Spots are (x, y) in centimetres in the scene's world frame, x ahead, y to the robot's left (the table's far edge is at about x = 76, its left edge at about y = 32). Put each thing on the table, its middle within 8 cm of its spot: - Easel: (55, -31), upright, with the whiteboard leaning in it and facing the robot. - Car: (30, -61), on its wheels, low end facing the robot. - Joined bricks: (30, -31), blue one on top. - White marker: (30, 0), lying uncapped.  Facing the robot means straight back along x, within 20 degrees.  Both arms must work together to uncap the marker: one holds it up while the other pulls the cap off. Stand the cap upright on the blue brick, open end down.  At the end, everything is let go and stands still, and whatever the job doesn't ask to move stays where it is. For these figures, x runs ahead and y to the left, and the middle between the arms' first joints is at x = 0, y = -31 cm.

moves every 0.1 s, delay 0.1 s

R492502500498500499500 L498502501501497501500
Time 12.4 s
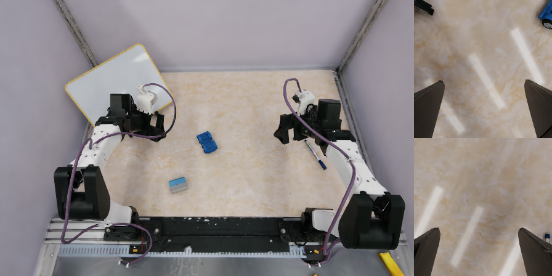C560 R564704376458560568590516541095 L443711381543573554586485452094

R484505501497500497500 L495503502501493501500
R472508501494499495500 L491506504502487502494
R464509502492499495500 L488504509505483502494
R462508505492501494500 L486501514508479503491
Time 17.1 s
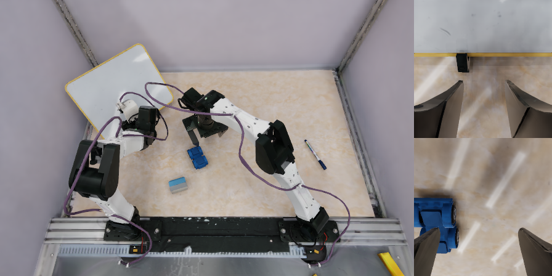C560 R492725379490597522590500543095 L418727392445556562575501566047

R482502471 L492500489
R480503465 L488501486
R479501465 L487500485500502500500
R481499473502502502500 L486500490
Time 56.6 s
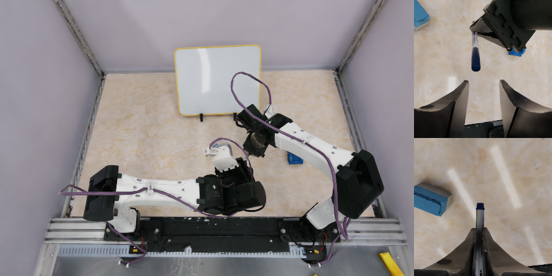C560 R531713358499593538587520454009 L524693332526546585585447503035

R506500503502502495492 L490501501502499506500
R505500502502501497492 L494500501502499503500
R502499502 L497500501
hold
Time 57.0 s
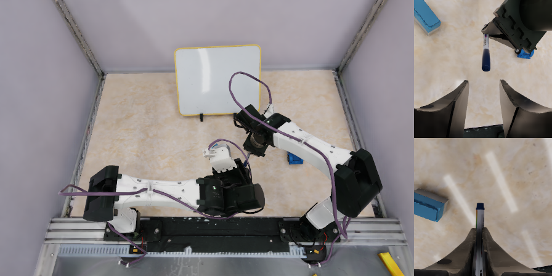C560 R533713359504592540587516453009 L521693332522545587588452503035

hold
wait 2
L504503502
L507507505
L511513511
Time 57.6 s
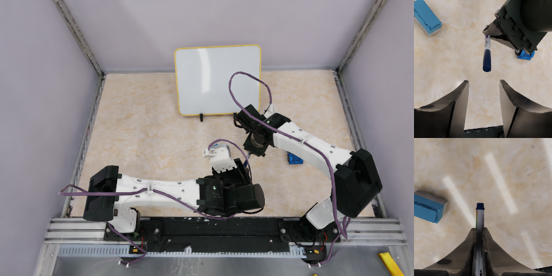C560 R533713359505592540587516453009 L521693332522545587587451503035

L515518516499501499500
L515522518
L513524520
L512522517498503500500
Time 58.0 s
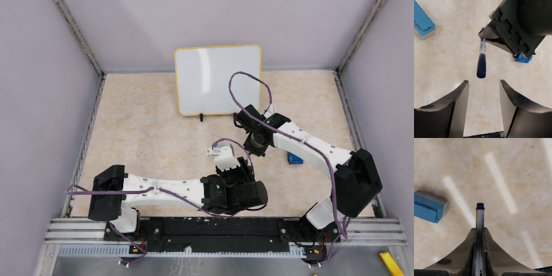C560 R533713359505592540587516453009 L524696335522543588587451503035

L512520514498503500500
L510517511497504500500
L509515509497503499500
L507513505497503500500
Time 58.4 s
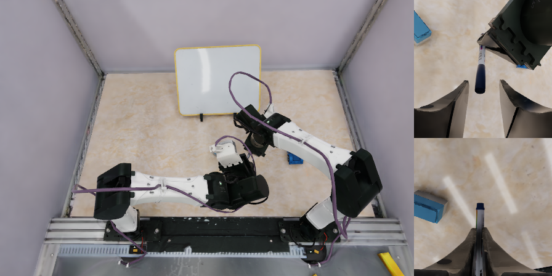C560 R533713359505592540587516453009 L526699340522542588587451502035

L505513503497503500500
L504513502496503500500
L504512502496503500500
L503512502496503501500
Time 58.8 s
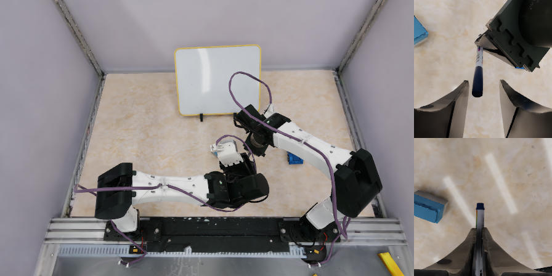C560 R533713359504592540587516453009 L527699340522542588587450502035

L503512502497502501500
L502511501497502501465
L502508500498502500465
L501504499499501500479
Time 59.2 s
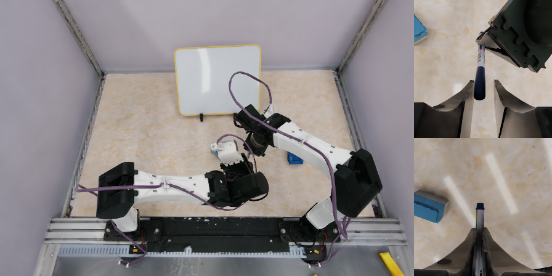C560 R533713359505591540587516453009 L527701341523544587587451502015

R498500499 L503500499499501498491
R498500499 L503500499499501499491
R498500499 L503500499499501499491
R498500499 L501498496
L500496493
R498500499 L498493488
L496489484
L492485481
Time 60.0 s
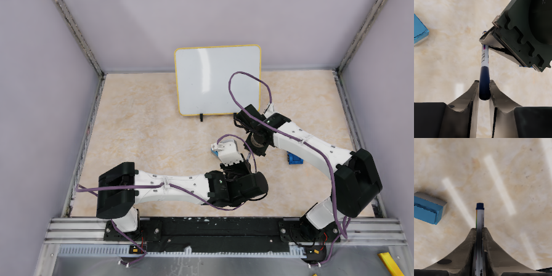C560 R534713360505591540587516453009 L526702341523544587587451502010

L490481476
L490479473
R503499505503502499492 L489476472
R505499509504503498492 L490474474
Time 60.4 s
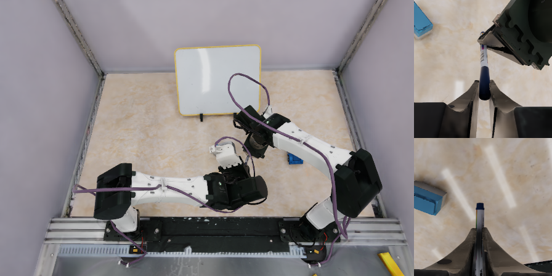C560 R531714356501593536588516455009 L525701337522546586588452504010

R506498511505503498492 L491473476
R504498510504503499492 L493477482
R503499507503502499492 L495481489
R502499503 L496484492
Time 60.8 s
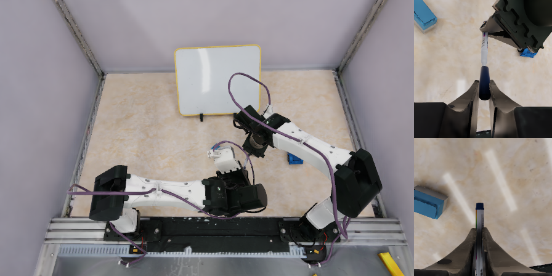C560 R532713359503592539587517453009 L523698333522546586588452503010

L497484492
L497484492
L498484492
R500501498 L498485493
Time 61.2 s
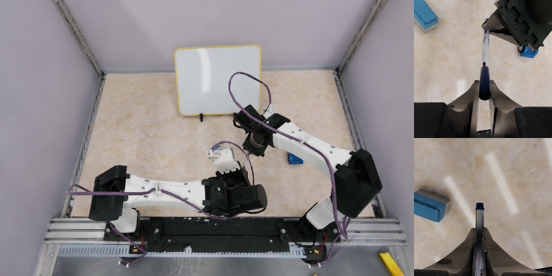C560 R532713360503591541586518453009 L523697331523546586588452502010

R502502495 L497488498
R503502494497499498492 L495493504
R503502493497499498492 L495497505
R503502493497499498492 L497499505
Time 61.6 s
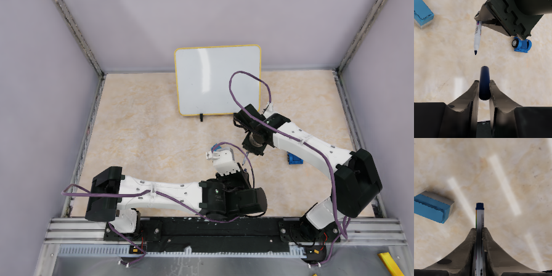C560 R532713360503591542586519453009 L523695329525546585587451501010

R503502494497499498492 L498499505
R502502496 L498499504
R501501497 L499498503
L499499502
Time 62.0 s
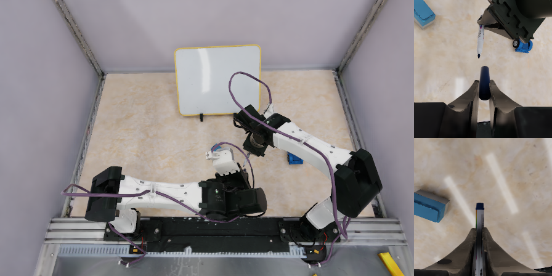C560 R533713359504592540587516453009 L523695330524546586587451501010

L500499502
hold
hold
hold
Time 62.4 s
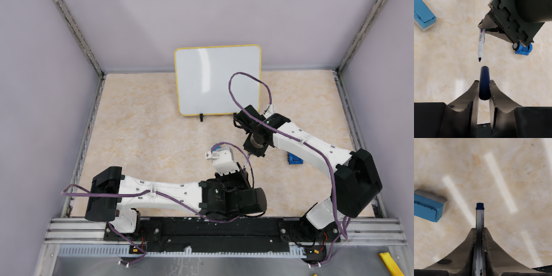C560 R533714359505592539587516453009 L523694330524545586587451501010

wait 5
R499501502502496502492
R498502504504493504492
R497503506507488507492
R497505506509483509492
R496503507512480511492 L499504506495499501491
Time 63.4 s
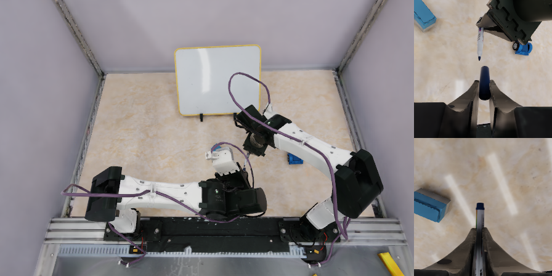C560 R533715360499591542589520459009 L523694330524545586587451501010

R492500510514478513492 L497507512492499502491
R489499512515476514492 L494513522484499505491
R488499513515475515492 L491522526478500509491
R487498513516475515492 L490528527473502512491
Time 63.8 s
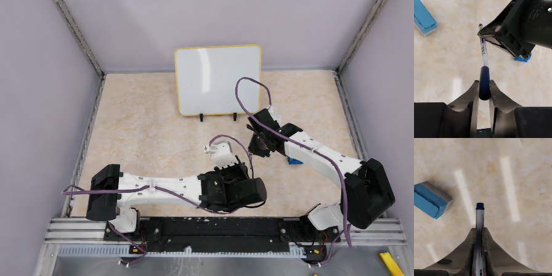C560 R533717362481586548592533478009 L521693338520550584586450510010

R486497512517474515492 L490534523470504514491
R485496512518474515492 L489539519468506515491
R485494512518474515492 L489539517467506515491
R485493512519474515492 L488537516466506514491
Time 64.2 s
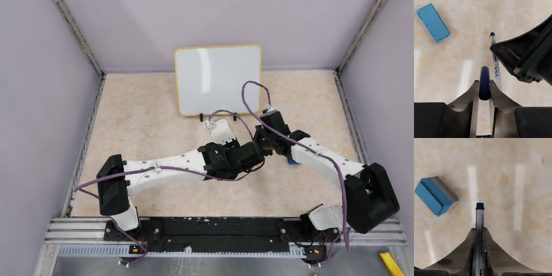C560 R533720365463578551590544499009 L519698351512570571589461523010

R485492511519474516492 L488536515466506513491
R485493510519473516492 L487535513465506513491
R485495509518473515492 L486534511465506513491
R486497506516475513492 L485533510465505512491
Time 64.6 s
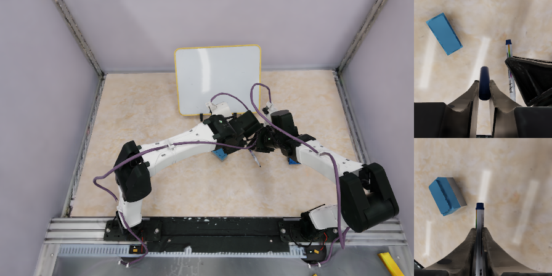C560 R531719369444565551582554521009 L517704363504586551592477532010

R487498502514479511492 L484531506466505511491
R488496499512483509492 L485526496471505509491
R490496498509488507492 L485523490475505508491
R492497497507491505492 L485520485478504507491
